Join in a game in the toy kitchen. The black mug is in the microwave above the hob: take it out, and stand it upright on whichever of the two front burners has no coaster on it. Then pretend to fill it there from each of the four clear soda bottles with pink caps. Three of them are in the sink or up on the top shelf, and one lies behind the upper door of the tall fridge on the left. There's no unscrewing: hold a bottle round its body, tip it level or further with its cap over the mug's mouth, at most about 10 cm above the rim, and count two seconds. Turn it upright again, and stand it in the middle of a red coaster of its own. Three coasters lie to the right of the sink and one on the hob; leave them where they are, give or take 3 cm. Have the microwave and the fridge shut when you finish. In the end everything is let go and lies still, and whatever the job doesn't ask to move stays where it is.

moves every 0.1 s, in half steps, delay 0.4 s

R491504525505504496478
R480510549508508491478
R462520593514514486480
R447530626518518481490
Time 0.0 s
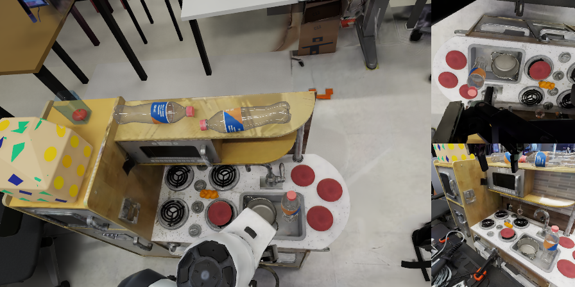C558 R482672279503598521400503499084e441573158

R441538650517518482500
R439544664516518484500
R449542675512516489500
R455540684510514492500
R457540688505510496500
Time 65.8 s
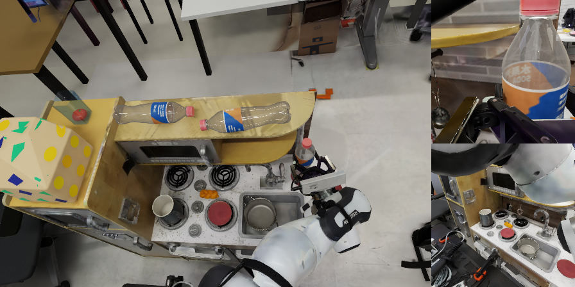C558 R534740373481511598598502519065e486651248

hold
hold
hold
hold
hold
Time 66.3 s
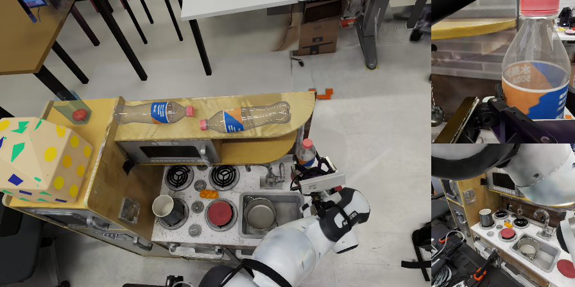C558 R535741373483511598598501517065e486652248

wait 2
R499504494
R499510490
R499514490
R501516491
R499512494
R499506497
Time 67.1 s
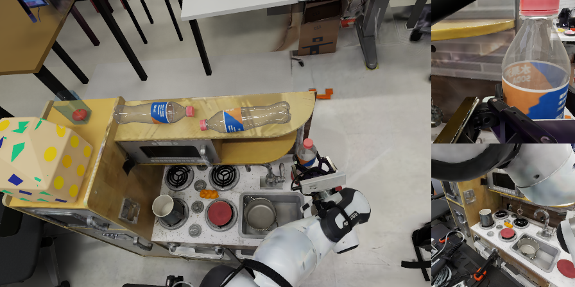C558 R536741373483511598599501517065e486652248

hold
hold
R498500499500500500520
R497500501500500500520
R497500501500500500520
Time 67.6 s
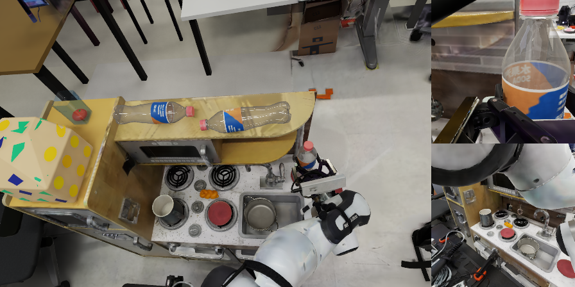C558 R536744372483511598599501517065e486653248

R497500501500500500513
R498500499500500500505
hold
hold
R503498478
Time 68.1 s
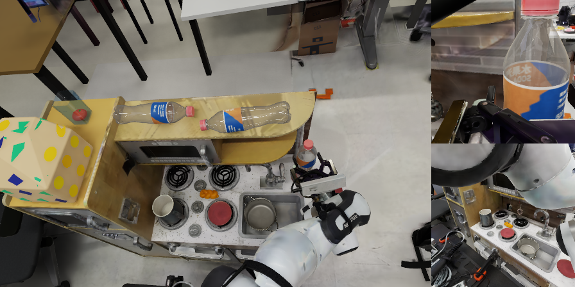C558 R536744373483511598599501517084e486653248

R507494457
R512490428
R515484405
R515476387
R513470379
R504468385
R496466394494494498500
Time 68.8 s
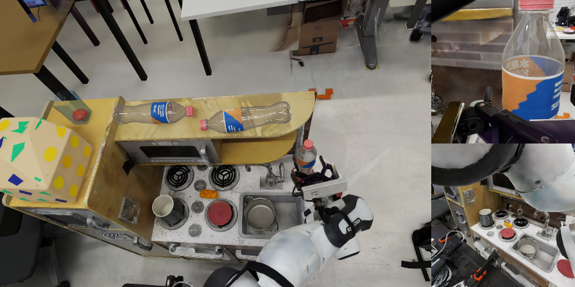C558 R538745367484510598599501516084e488651246

R481450413489488495500
R471436428485484490500
R456402447474474481500
R444372458466468472500
R432346465457462467500e422312477
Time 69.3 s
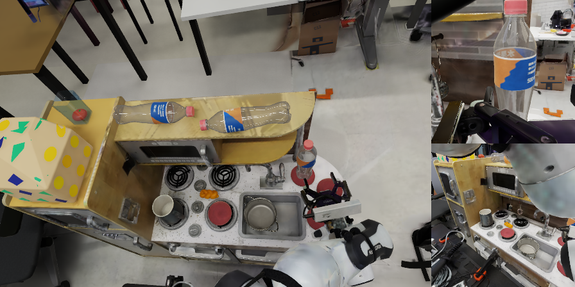C558 R542742350484510598599500516084e491640242

R428332464451460462500e407306467
R425326462448460463500
R426330456449462461500
R430346458452466463500
R432364462458470465500
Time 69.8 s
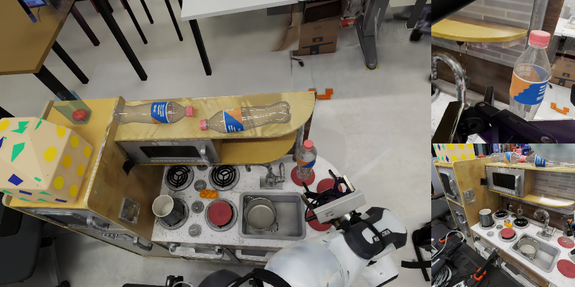C558 R535723347467529590591486539084e485621240

R436386470463472468500
R442400476468474469500
R446410483471476471500
R451410491474476471500
R451408501477476470500
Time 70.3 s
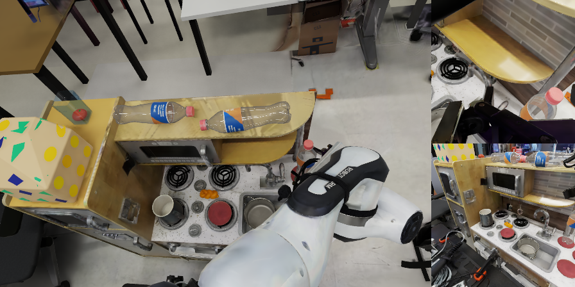C558 R523693346457559568572477566084e470598234

R452406507479476470500
R449408512479476470500
R448412513479476470500
R447418515479476470500
R448426516478476468500
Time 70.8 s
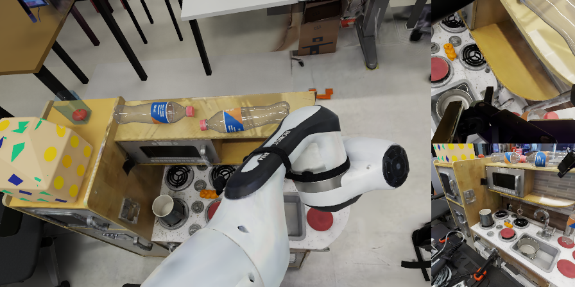C558 R512677348459576551552473581084e461590230

R451436520477476466500
R450442524477476463500
R450456532477476456500
R450468539476476450500
R453488546473478446500
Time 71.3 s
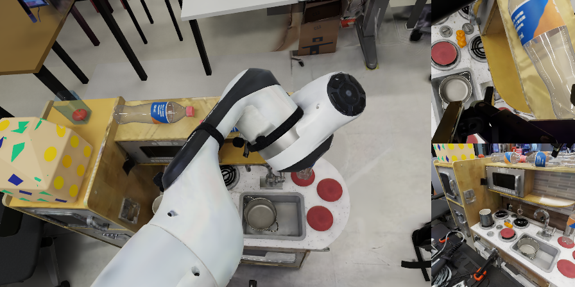C558 R499662354468587536529473592084e454588231

R455500549473478443500
R467508546478484447500
R480510542480486451500
R496506528485492461500
R507500519487496470500
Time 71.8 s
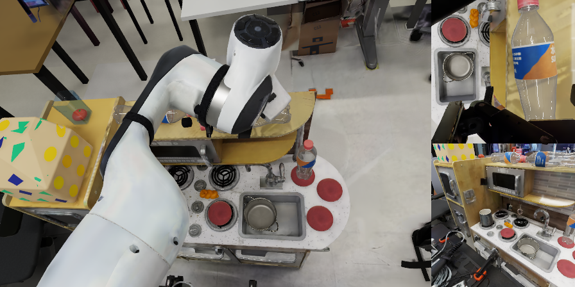C558 R485656361488597521502479598084e447591235

R517492507490502479500
R523488498493506486500
R525486495495508489500
R522486493496508492500
R520486492497508493500
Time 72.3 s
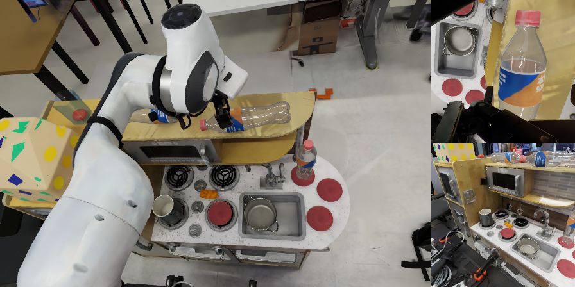C558 R478659368507599513488488599084e441598243

R518488491497508493500e506498499
R514490493499506494500
R508494496
hold
hold
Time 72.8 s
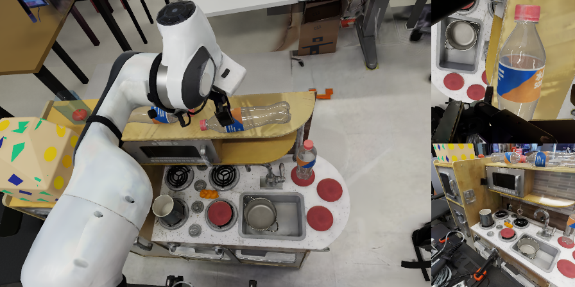C558 R480658368510599512489489599084e441600244

R497500498
R497500498
R497498498
R497496498
R497496498
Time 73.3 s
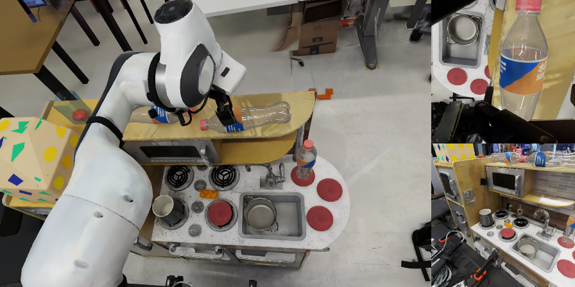C558 R481657368513599511491490599084e441600244

R497496498
R499500497
hold
R499504497
R499504497
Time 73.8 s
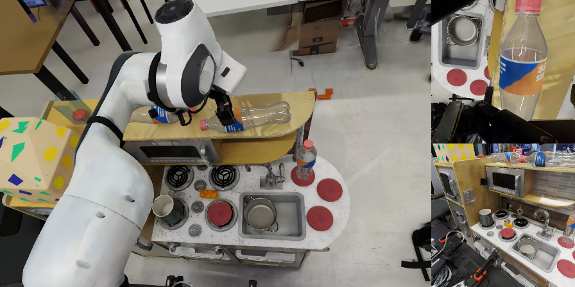C558 R481657368512599512491489599084e441600244

R499504497
hold
hold
hold
hold
hold
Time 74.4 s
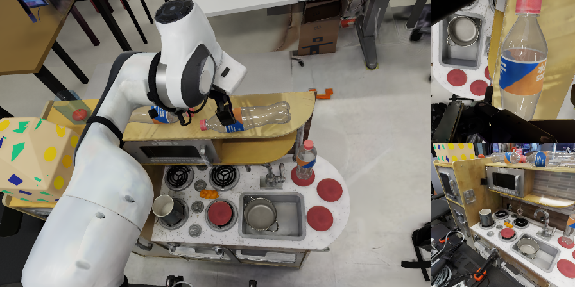C558 R481657367512599511491490599084e441599244

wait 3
R501520503501502498500
R503538502499506497500
R505556503499506497500
R508566506498506499500
R512570508
R514572512
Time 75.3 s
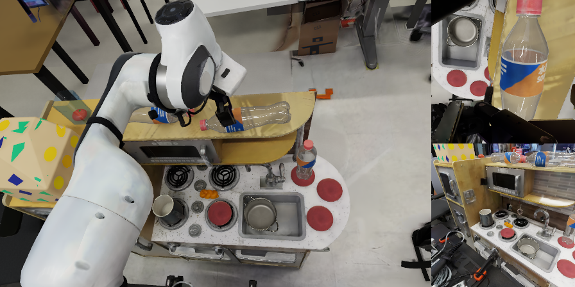C558 R480659367512599512491489599084e441599244

R513562513
R509554516
R507534514
R506520513
R506510513
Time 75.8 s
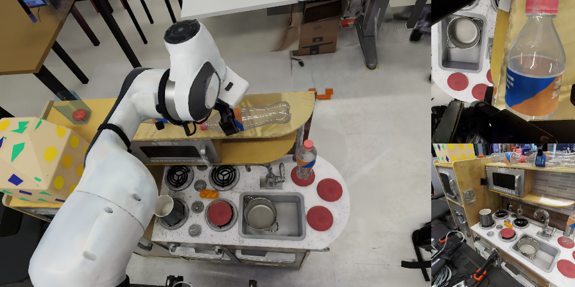C558 R482670367513599510493491599084e440600244

R504506512
R504506512
R504506512
R504506512502502501460
R504506512502502501460
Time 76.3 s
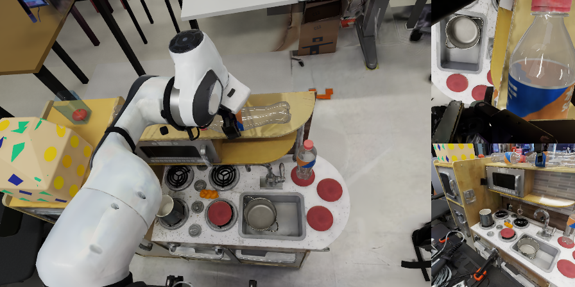C558 R482674367513599510493491599084e440601245

R505504511502502501460
R504502508503502499460
R504500505501500498460
R501500503500500500460
R502500501500500500460
hold
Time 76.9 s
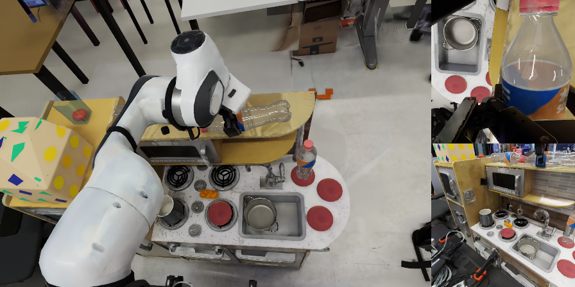C558 R482675369512599511494490599065e440602246

hold
hold
hold
R499478497
R498456496
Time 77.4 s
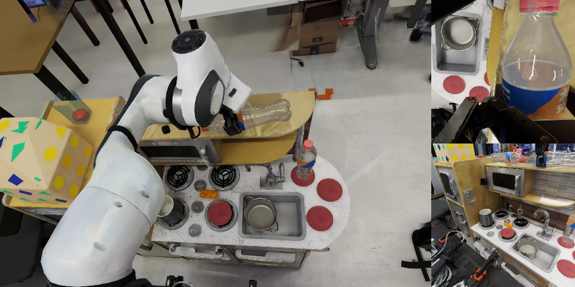C558 R483675369512599512494489599065e440602246

R485438490
R472428481
R453432466496502502490
R438440452493506503490
R421460428487520508490
R412480408482534512490
R403500385476548518490
R396510371473556523490
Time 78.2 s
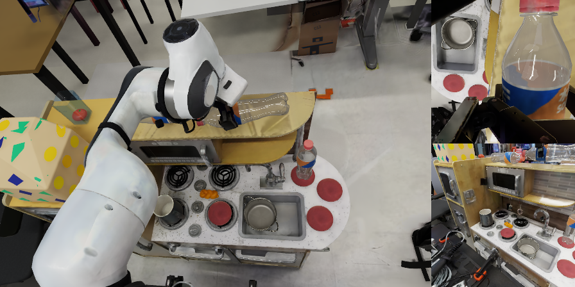C558 R478666369512599512495489599065e439600244

R392518363472562527490
R386520361472564532490
R382528359471564533490
R381536358470564535490
R381550358467562536490
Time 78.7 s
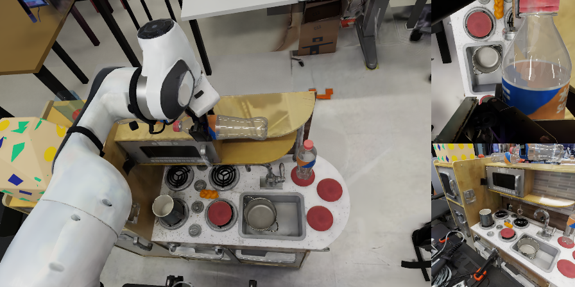C558 R461667355503600497524502597065e434595240

R379560357467562536490
R378572361466560537490
R379580364467558538490
R388582383468554537490
R396582397471550533490
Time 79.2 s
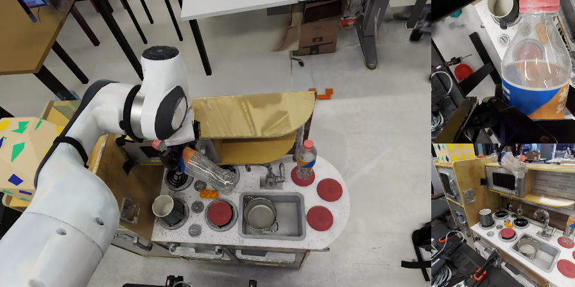C558 R441677337480596482557526578065e432589233

R402582416472546532490
R407582431473544530490
R413586450471540529490
R420594461470538528490
R426604477467538528490
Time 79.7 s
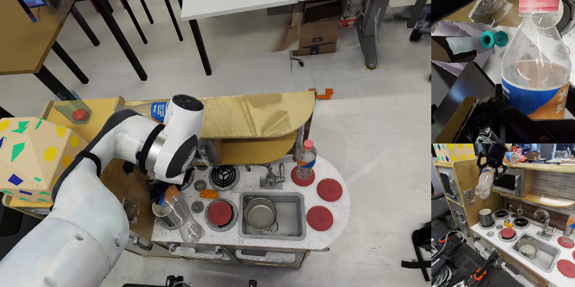C558 R423694320452584475569554547065e431588232

R428612488465536527490
R430614497464534529490
R430612504461532529490
R434598509464528529490
R439586512467524528490e527592564
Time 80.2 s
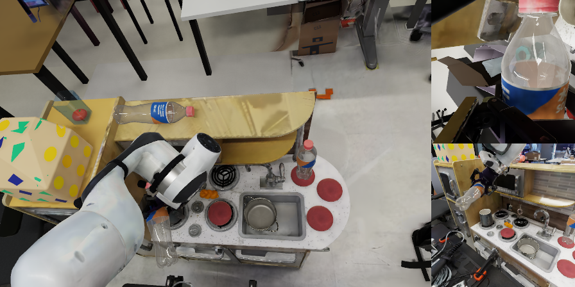C558 R409713315431569476566573518065e430595239

R449562512473518523490e528574548
R457538510478514519490
R471510507486508514490
R478490504492504509490
R483478501494500506490
